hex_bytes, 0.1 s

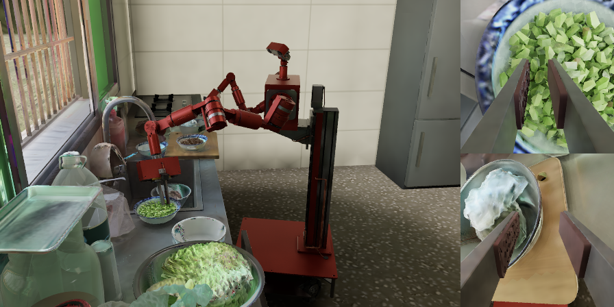R -185 641 2493, -62 73 -28, 4 39 92, 35. L -253 717 1421, 21 87 -45, -81 -10 -58, 15. Base. Head 31 46. Camera 784, 0 34 94, 100 0 0

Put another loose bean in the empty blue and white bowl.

800800800800800800A2E7FB7FC811800800800D76800800800800800
